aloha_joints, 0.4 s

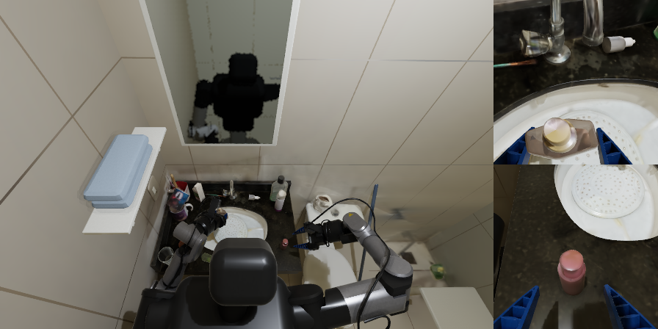R joints -40 -96 58 -89 25 -65 -18, 319 -281 100, 5 77 -63, 100 -6 -1, 55. L joints -21 16 -12 -130 -162 -83 -101, 454 81 111, 72 -33 -61, -37 -93 7, 48. Camera -77 -28 1114, 65 -2 -76, -1 -100 1
[-0.366, 0.271, -0.218, -2.262, -2.827, -1.452, -1.771, 0.48, -0.691, -1.676, 1.010, -1.550, 0.439, -1.135, -0.320, 0.54]

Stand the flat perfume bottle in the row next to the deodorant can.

[-0.505, 0.273, -0.332, -2.154, -2.729, -1.377, -1.770, 0.05, -0.691, -1.676, 1.010, -1.550, 0.439, -1.135, -0.320, 0.55]
